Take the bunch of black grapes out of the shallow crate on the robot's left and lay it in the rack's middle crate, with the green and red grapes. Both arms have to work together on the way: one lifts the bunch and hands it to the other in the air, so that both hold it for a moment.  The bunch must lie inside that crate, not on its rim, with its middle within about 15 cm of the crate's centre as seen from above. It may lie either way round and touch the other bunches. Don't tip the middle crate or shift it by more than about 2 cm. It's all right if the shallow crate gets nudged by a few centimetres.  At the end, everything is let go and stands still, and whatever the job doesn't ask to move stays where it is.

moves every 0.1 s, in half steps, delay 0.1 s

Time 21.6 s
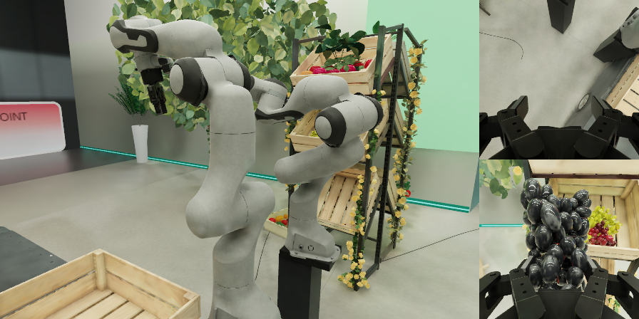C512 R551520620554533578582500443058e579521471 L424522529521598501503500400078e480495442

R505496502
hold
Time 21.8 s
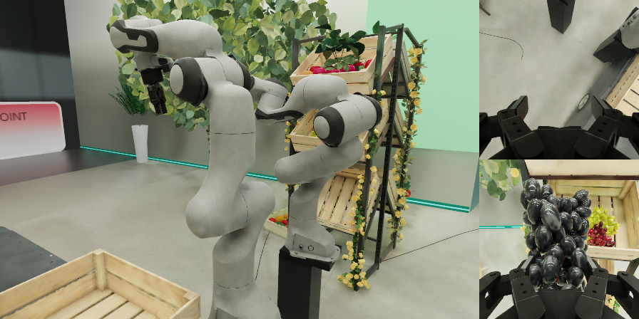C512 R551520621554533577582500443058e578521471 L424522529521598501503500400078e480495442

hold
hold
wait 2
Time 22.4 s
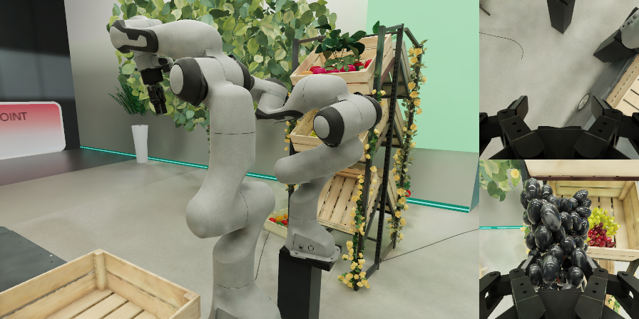C512 R551519621554532577582500443058e578521471 L424522529521598501503500400078e480495442

R510500511500502500490
R516502521499502503490
R536506554495504504490
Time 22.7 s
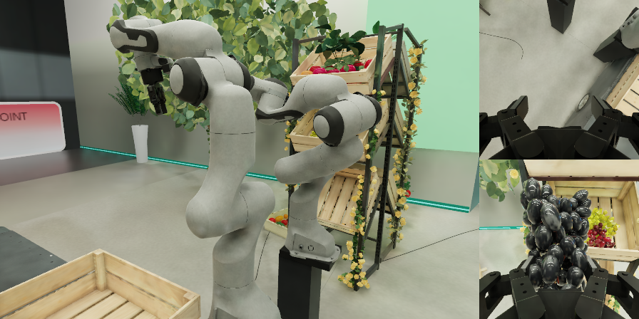C512 R553520622555533577581500442058e578519473 L424522529521598501503500400078e480495442

R551506578494506505490
R567508601492508506490
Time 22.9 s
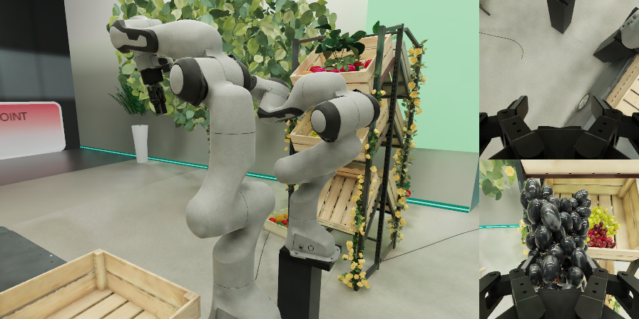C512 R558521629556536575580500440058e575514477 L424522529521598501503500400078e480495442

R568506608492508506490
R570506608493508508490
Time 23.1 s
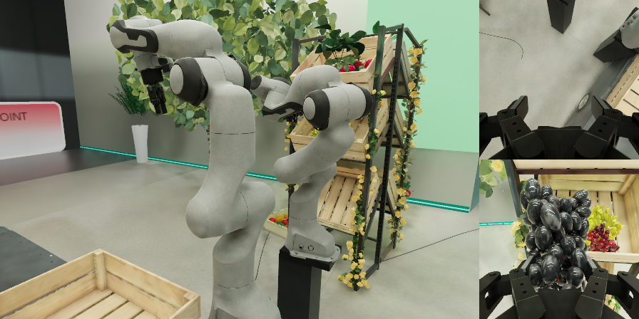C512 R565522640558540571578500437058e572507485 L424522529521598501503500400078e480495442

R572508608494508507490
R570510602494506505490
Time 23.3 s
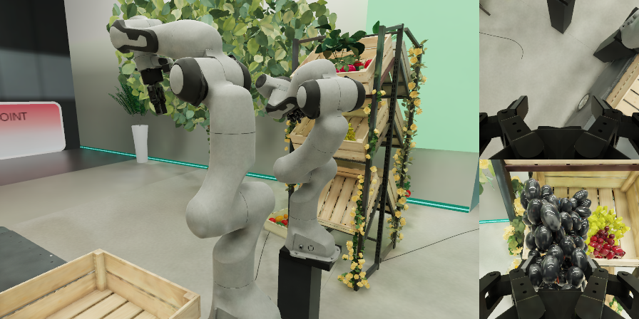C512 R573523652559543568576500435058e569501495 L424522529521598501503500400078e480495442

R567510592495504504490
R561510580497504503490
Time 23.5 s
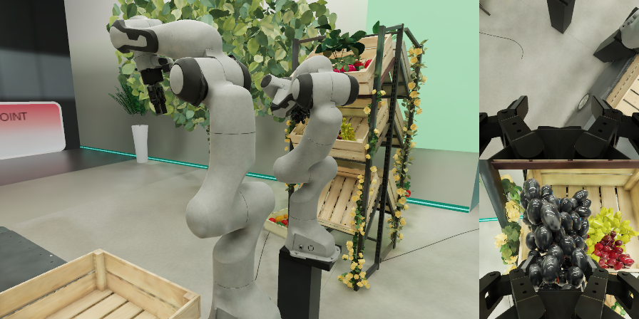C512 R580525661560546566574500433058e568497504 L424522529521598501503500400078e480495442

R561510573499502503490
R555510565500502500490
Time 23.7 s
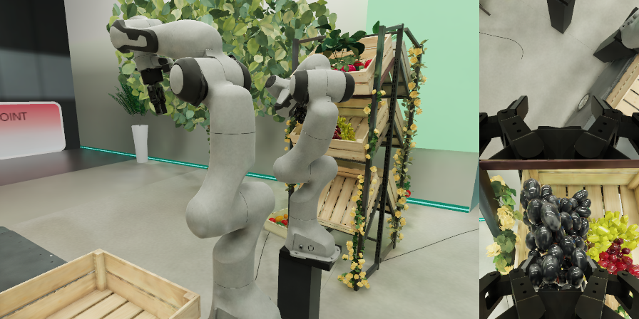C512 R586526669560547565573500432058e567495512 L424522529521598501503500400078e480495442

R550504560502504499490
R548502557505506496490
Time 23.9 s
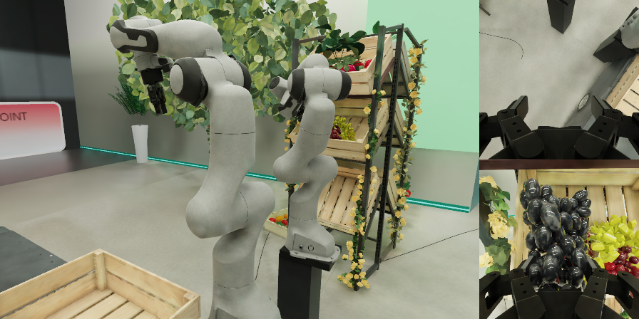C512 R592527675561546564572500431058e566494518 L424522529521598501503500400078e480495442

R548502560506506495490
R552506560508506494490
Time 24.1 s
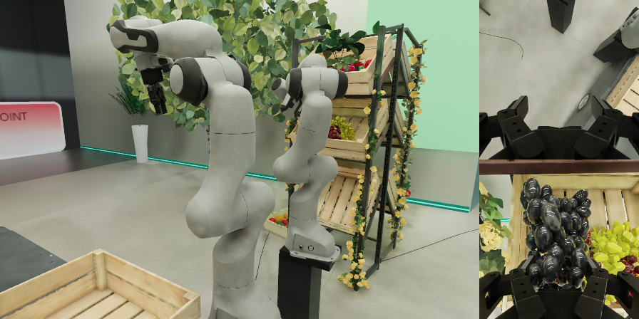C512 R596528681564544563571499429058e566493525 L424522529521598501503500400078e480495442

R553504557508506494490
R549504554509506491490
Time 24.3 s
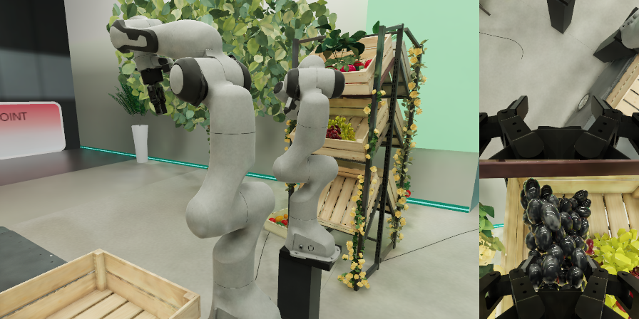C512 R602529687566541563569500427058e565493532 L424522529521598501503500400078e480495442

R549506552510508489490
R546512547512508488490
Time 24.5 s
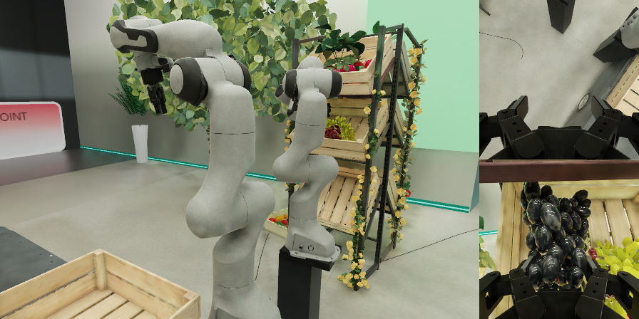C512 R607530692570536562567499425058e565493538 L424522529521598501503500400078e480495442

R544512543512508488490
R541514536511510490490
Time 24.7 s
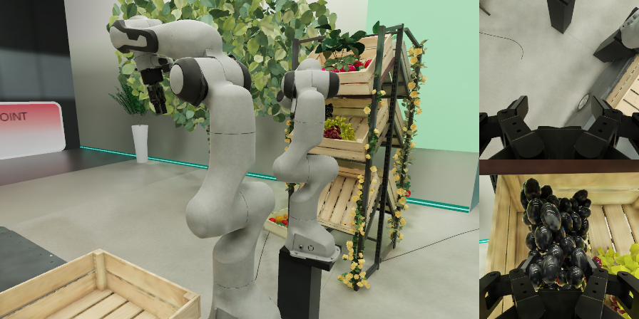C512 R611532697573530561564499424058e565494544 L424522529521598501503500400078e480495442

R540516534512510492490
R534524531508510494490
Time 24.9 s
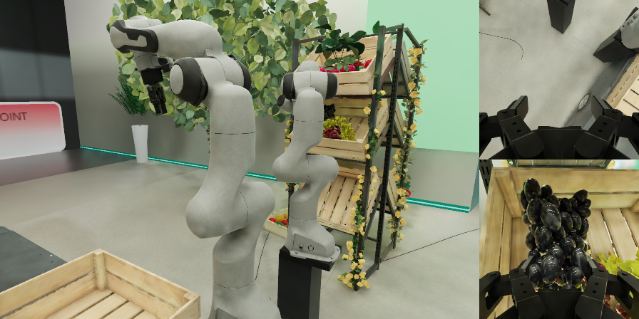C512 R615534700576526559561501421058e565495549 L424522529521598501503500400078e480495442

R533528524507508497490
R530526517506508499490
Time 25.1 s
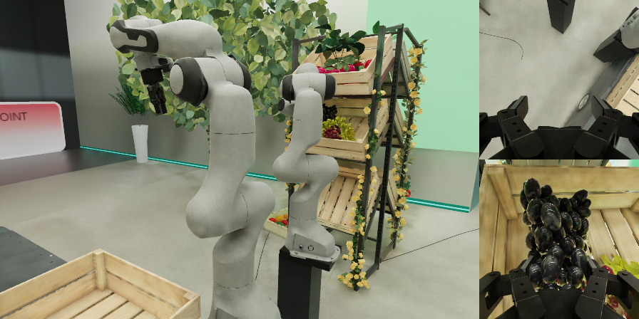C512 R619537703579524557559502419058e565496554 L424522529521598501503500400078e480495442

R527524516506506499490
R524522513504506498490
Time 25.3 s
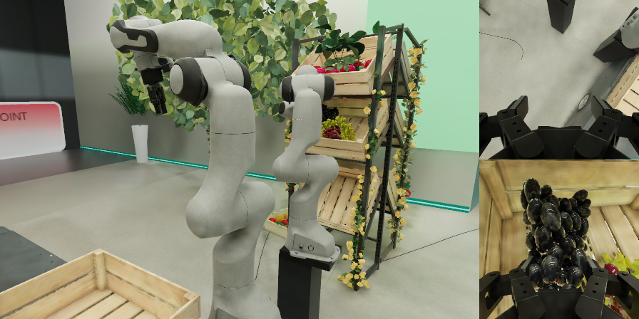C512 R621540704580522556557503418058e565497557 L424522529521598501503500400078e480495442

R518520511504506498490
R515514508
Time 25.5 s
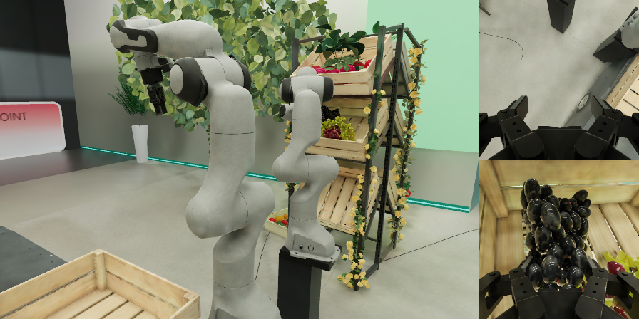C512 R623542706581521555555504417058e565498560 L424522529521598501503500400078e480495442

R513510505503502501490
R510506502
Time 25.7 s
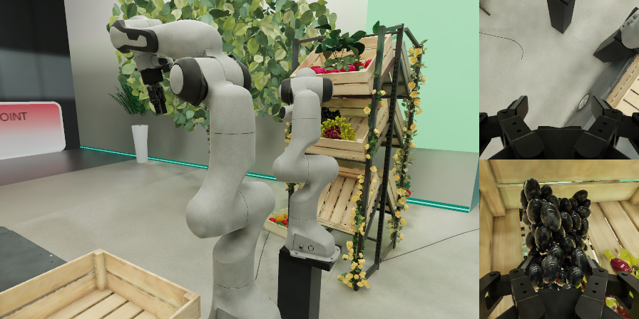C512 R624544707582521554554504416058e565498561 L424522529521598501503500400078e480495442

R507504501
R504500500
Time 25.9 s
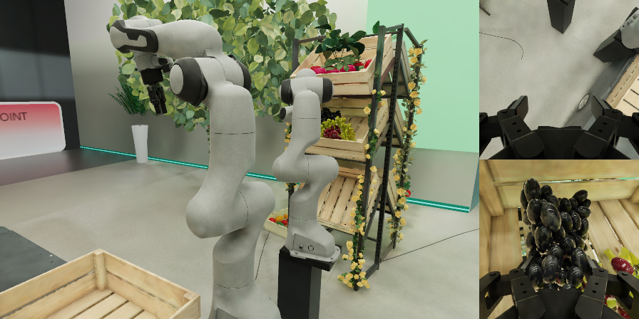C512 R624544707582521554554505416058e565498561 L424522529521598501503500400078e480495442

R504500500
R504498500
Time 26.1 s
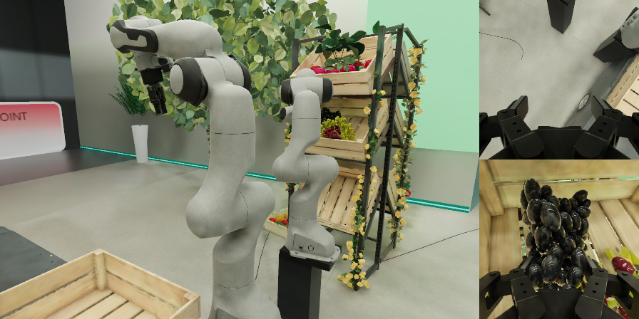C512 R625544707582521554554505416058e565498562 L424522529521598501503500400078e480495442

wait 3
R501500497500500500519
R499500498502500499519
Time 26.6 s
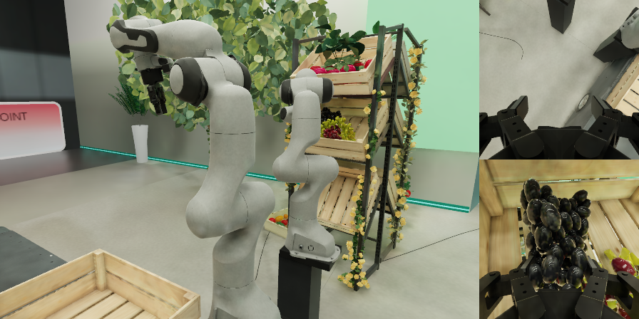C512 R625544707582521554554505416058e565499562 L424522529521598501503500400078e480495442

R499500498502500499519
R499502498500502500512
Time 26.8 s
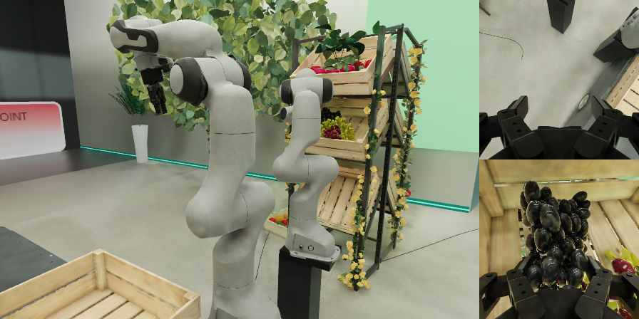C512 R625544707581520554555505416073e565499562 L424522529521598501503500400078e480495442

hold
hold
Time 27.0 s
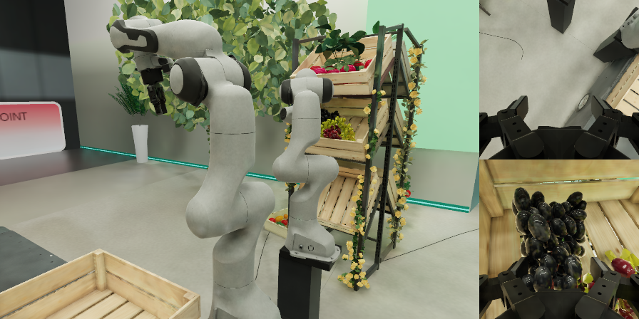C512 R625544707582520554554505416076e565499562 L424522529521598501503500400078e480495442

R498498496
R496496495500498500500
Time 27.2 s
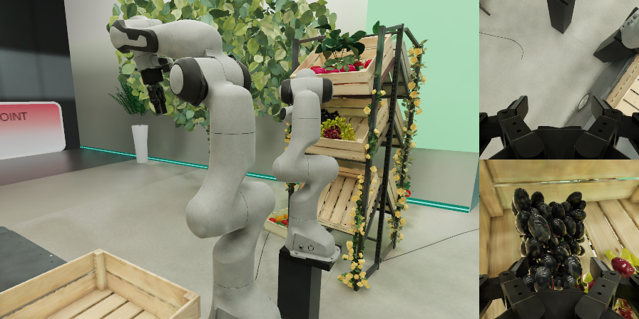C512 R625544707582520554554505416076e565498561 L424522529521598501503500400078e480495442

R487486486497496499500
R477480480497492497500
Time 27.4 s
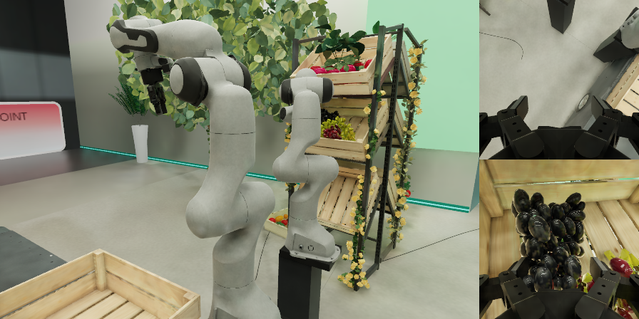C512 R624543706581520555555504417076e565498560 L424522529521598501503500400078e480495442

R471472471497492497500
R468470469497490497500
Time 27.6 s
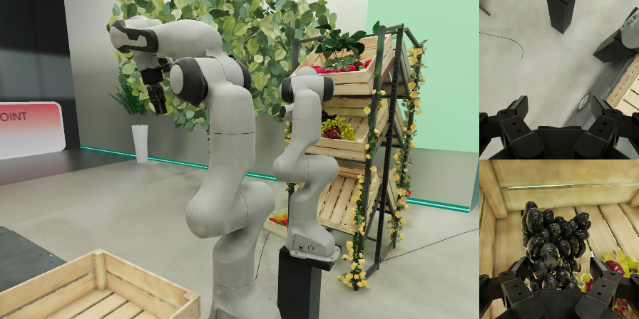C512 R621540703580520557558503418076e565496556 L424522529521598501503500400078e480495442

R461468463496490500500
R453466456494488501500
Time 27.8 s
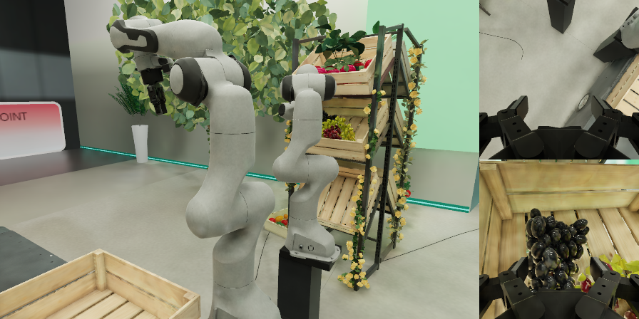C512 R617537700578520560561501421076e565495550 L424522529521598501503500400078e480495442

R448466445495488503500
R446466441495488504500
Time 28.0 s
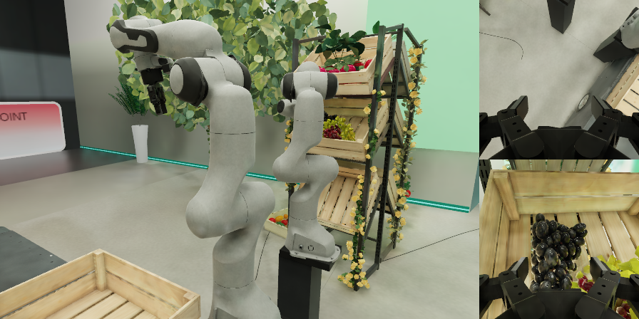C512 R612533695575522563564500423076e565493542 L424522529521598501503500400078e480495442

R441470435496490506500
R435474431494492507500
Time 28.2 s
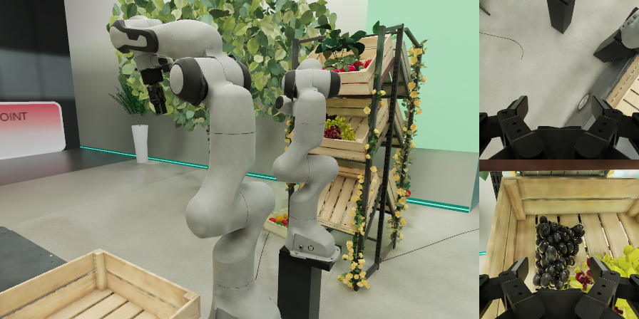C512 R606529688572524565567501426076e565493533 L424522529521598501503500400078e480495442

R421476415494494505500
R413476404494498505500
